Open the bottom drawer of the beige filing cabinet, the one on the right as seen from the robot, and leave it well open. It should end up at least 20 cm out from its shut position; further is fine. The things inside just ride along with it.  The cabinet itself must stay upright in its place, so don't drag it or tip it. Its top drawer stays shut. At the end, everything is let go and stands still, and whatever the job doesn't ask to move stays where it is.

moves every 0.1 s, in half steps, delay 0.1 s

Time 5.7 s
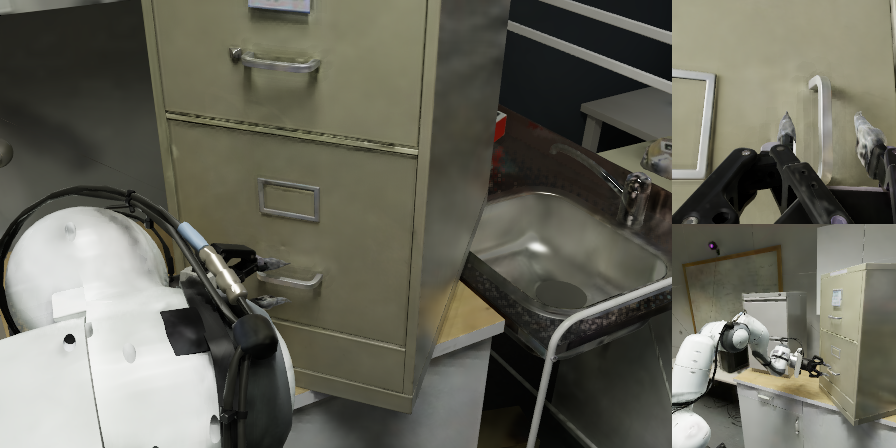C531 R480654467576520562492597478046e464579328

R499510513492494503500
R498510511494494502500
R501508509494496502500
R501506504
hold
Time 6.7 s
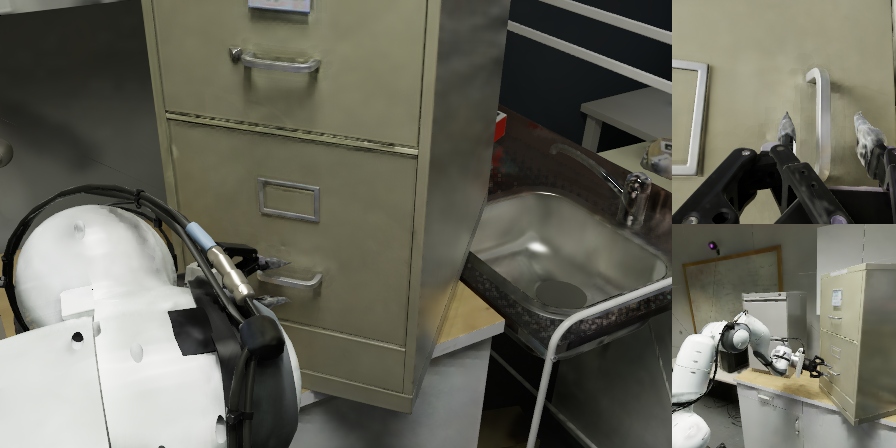C531 R479655469574523564492596475046e465579329

hold
hold
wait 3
R501500497500502500460
R501500497500502500460
R501500497500502500460
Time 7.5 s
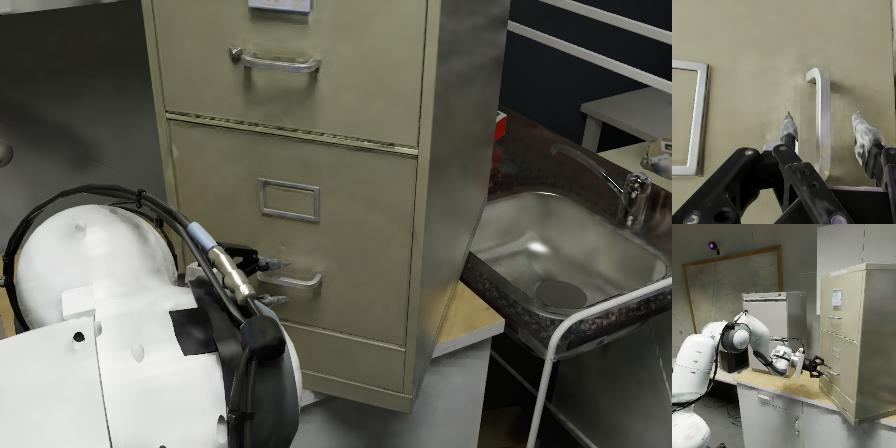C531 R479655469574523564492596475035e465579329

R501500497500502500465
R502500496500502500473
R502500496500502500482
R502500496500502500488
R502500496500500500488
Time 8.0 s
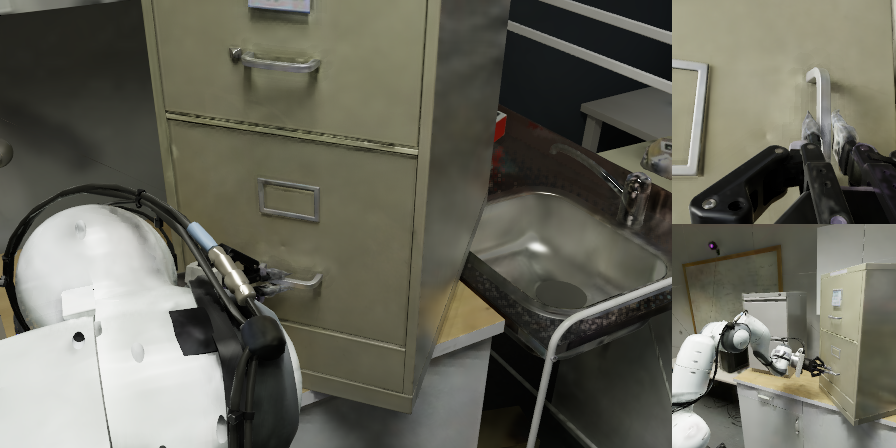C531 R479655469574523564492596475012e465579328

R502500496500500500488
R501500497
R501500497
R502500496
R501500497
R498500482
R492500467
R482500440
R472500410
R471500404
R465500384
R460500373
R459500364
R466500386
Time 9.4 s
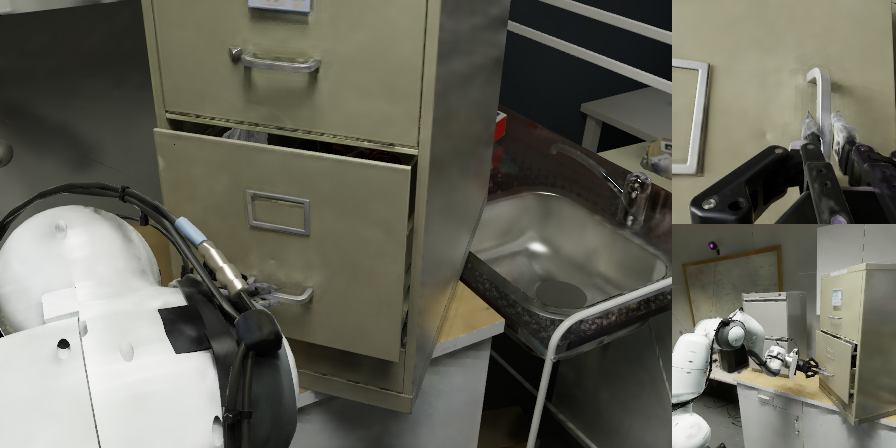C531 R475655457574522563493596475012e465575322

R465500384
R464500383
R462500377
R470500395
R466500390
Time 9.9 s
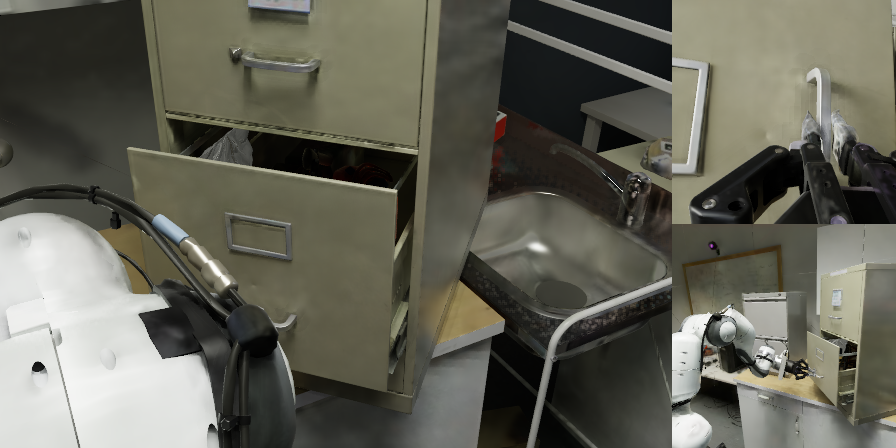C531 R470655442575522563493596474012e466570314

R466500386
R463500378
R469500398
R469500394
R470500395
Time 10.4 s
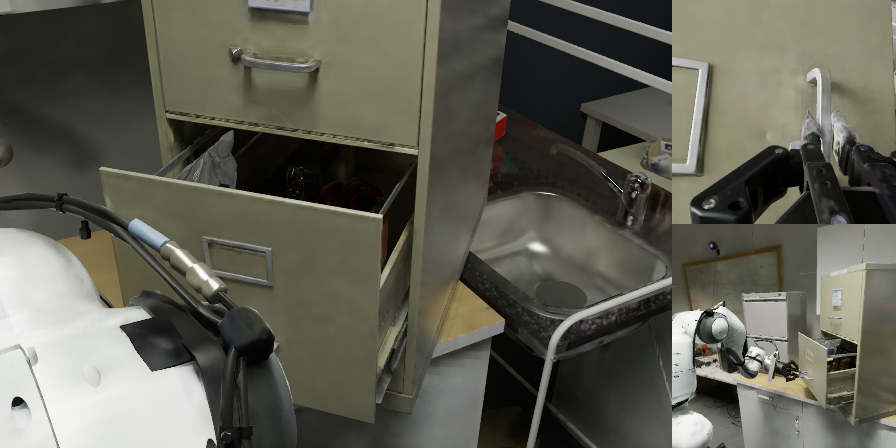C531 R466655428575522563493596474012e467567306

R470500400
R472500403
R478500419
R480500429
R484500439
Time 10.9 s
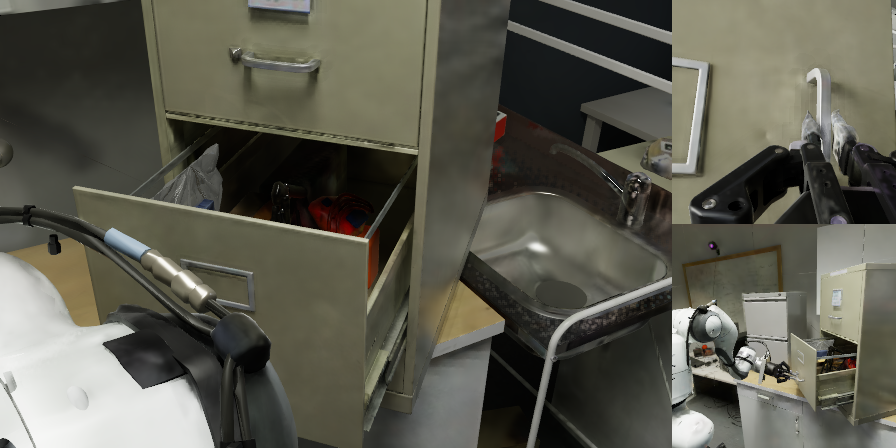C531 R462655417575522563493596474012e467565301

R485500445
R488500448
R489500450
R489500450
R489500450
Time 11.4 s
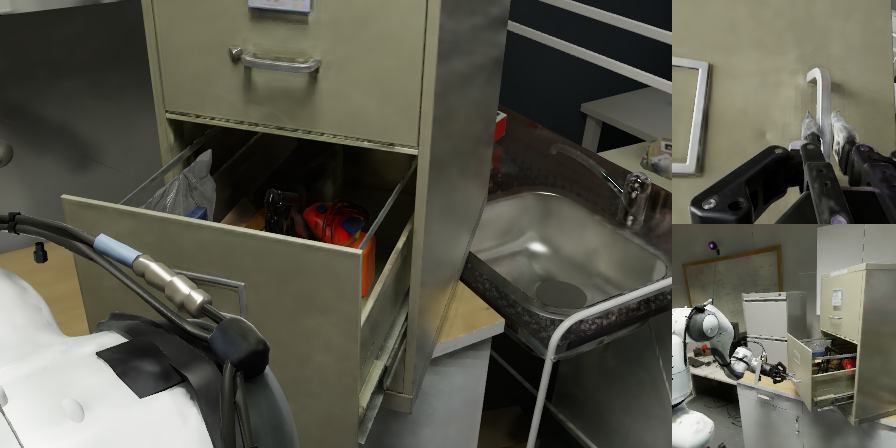C531 R460655413574522563493596474012e468564298

R487500451
R490500456
R492500462
R494500468
R495500470
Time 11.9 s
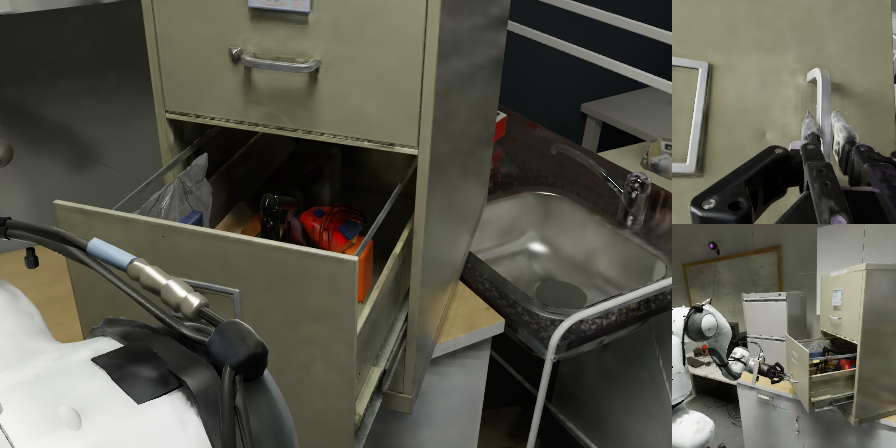C531 R460655411574522563493596474012e468564297

R496500472
R496500472
R496500472
R496500472
R496500472
R496500472
R496500472
R496500472
R496500472
R495500470504500502540
R495500470504500502540
R489498469504500502540
R486494483505498504540
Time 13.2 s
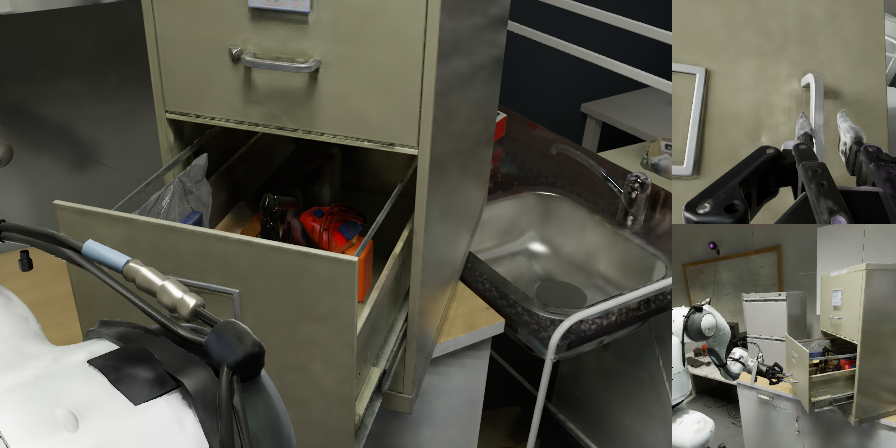C531 R459656407575522562493596474029e468563296

R480486487504498502540
R473482489504500502540
R467482486504500502537
R466482489502500503529
R468484495502500503521
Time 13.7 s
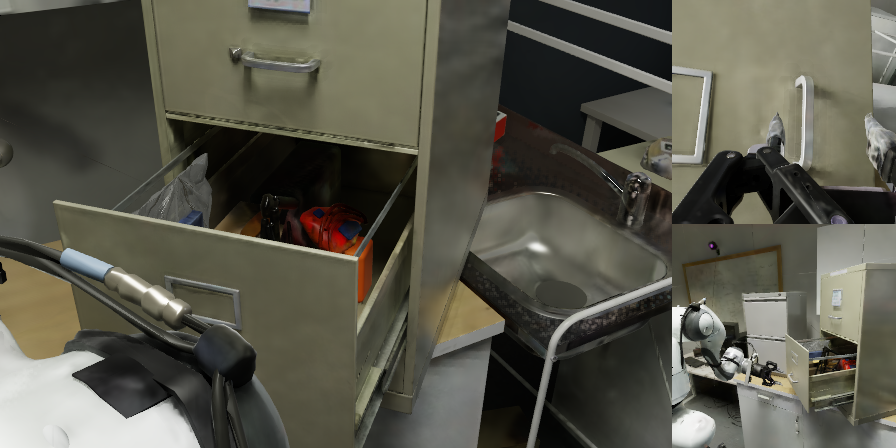C531 R454654401574522563493596474069e468563293

R474484500502500503513
R481486508501500502505
R482488509
R481488510
R479488509
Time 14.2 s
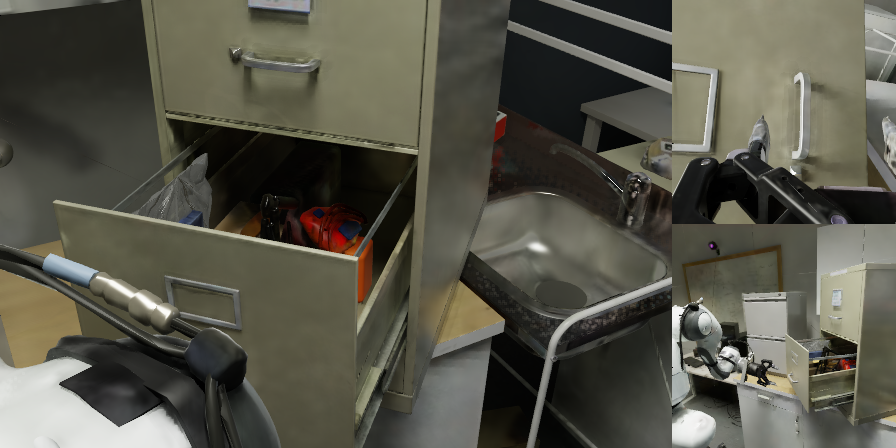C531 R451653398574523563492596475082e468563292

R478486510
R482488512
R487490516
R490492518
R492492520
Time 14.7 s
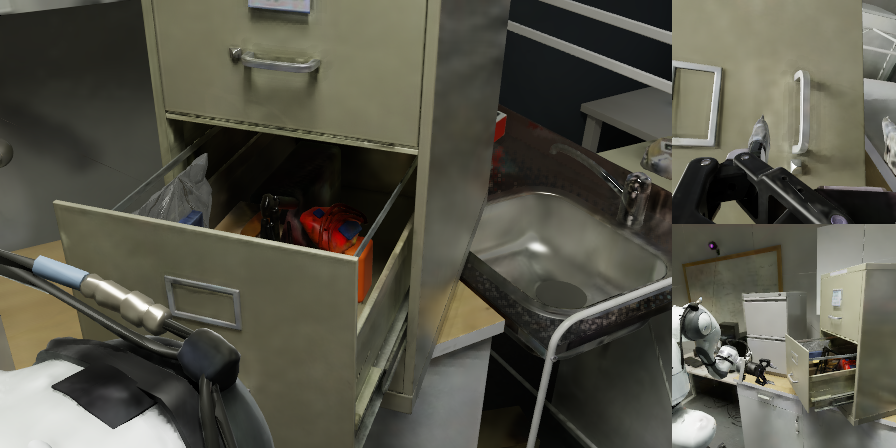C531 R449652397574523563492596475082e468563292

R493494519
R497498517
R502502513
R502506511
R502506506
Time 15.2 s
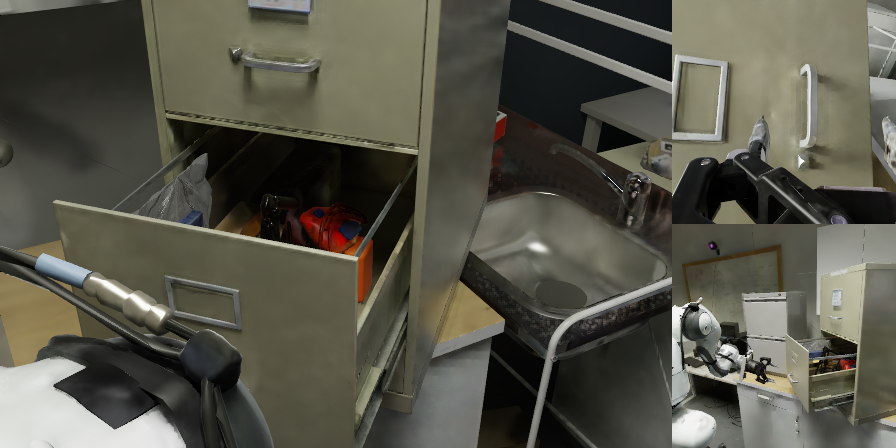C531 R448651399574523563491596475082e468563292

R501504504
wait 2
R499496503
R499496503
R499496503
hold
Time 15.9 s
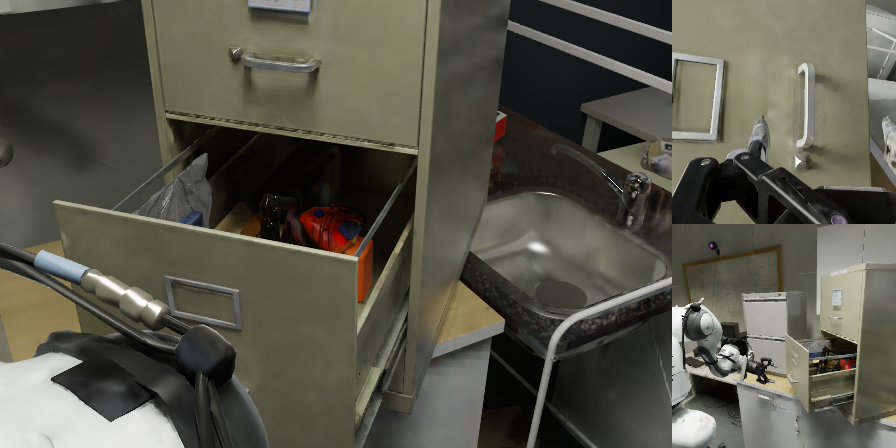C531 R448652399574523563492596475082e467563293

hold
hold
hold
hold
hold
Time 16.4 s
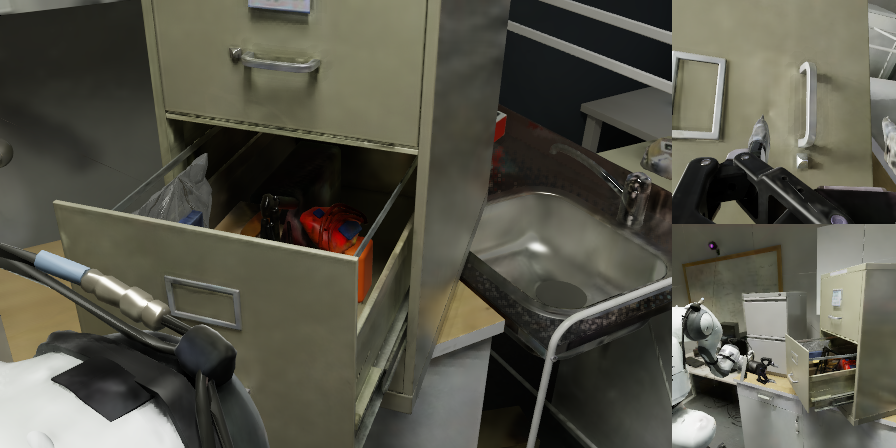C531 R448651399574523563492596475082e467563293

hold
hold
hold
hold
hold
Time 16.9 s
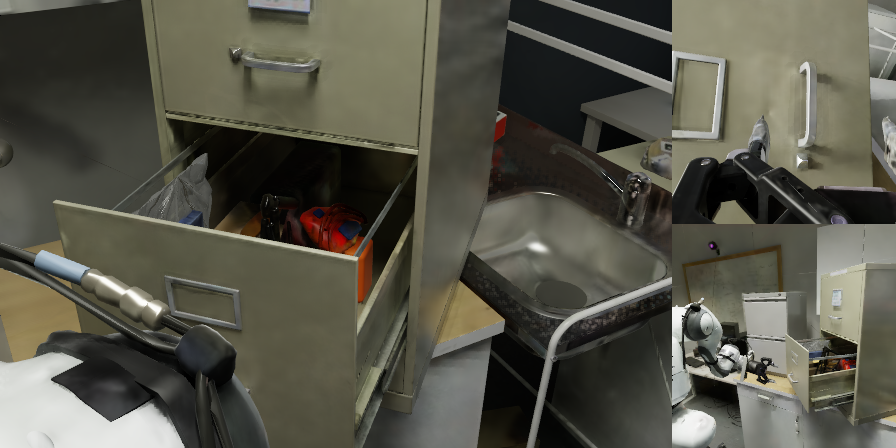C531 R448651399574523563492596475082e467563293

hold
hold
hold
hold
hold
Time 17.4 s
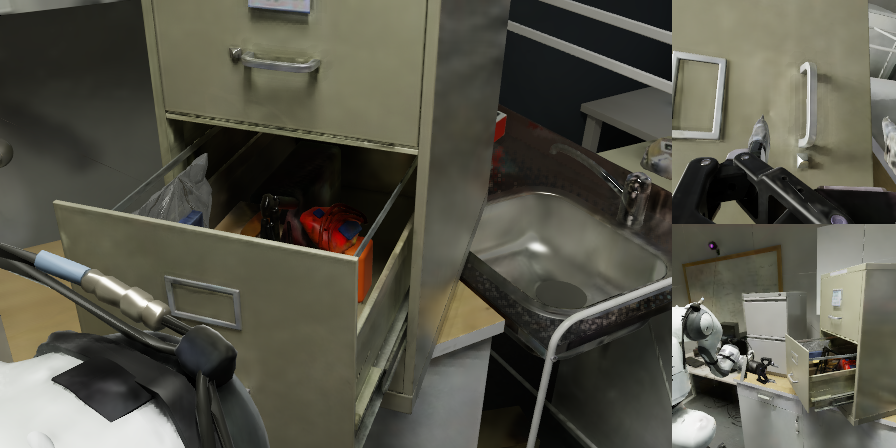C531 R448651399574523563492596475082e467563293

done
